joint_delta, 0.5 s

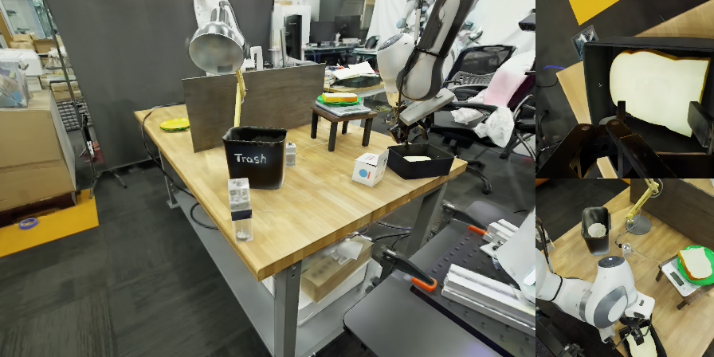R joints 2 20 -30 -137 -40 150 37, 400 -301 109, -20 -44 -88, 42 77 -48, 60. Camera 24 571 445, 71 -51 -49, -59 -81 -2

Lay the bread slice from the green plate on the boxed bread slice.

R505458506479515468474499
